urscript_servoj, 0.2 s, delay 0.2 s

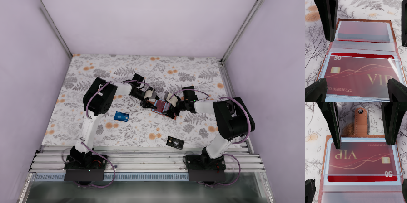R joints 17 99 40 2 -35 -43, 316 -113 35, 27 67 -69, 93 -36 2, 92. L joints -29 136 86 -15 62 63, 349 -54 21, -24 -87 -43, -96 27 0, 66. Camera -110 4 850, 49 -4 -87, 0 -100 4
servoj([0.2920, 1.7363, 0.7055, 0.0402, -0.6157, -0.7519]) # right
rq_move(3) # right
servoj([-0.5067, 2.3797, 1.4979, -0.2585, 1.0737, 1.0950]) # left
rq_move(75) # left

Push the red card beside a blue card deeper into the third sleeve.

servoj([0.3133, 1.7492, 0.7383, 0.0021, -0.5845, -0.7532]) # right
rq_move(0) # right
servoj([-0.5071, 2.3875, 1.5002, -0.2724, 1.0314, 1.0935]) # left
rq_move(77) # left
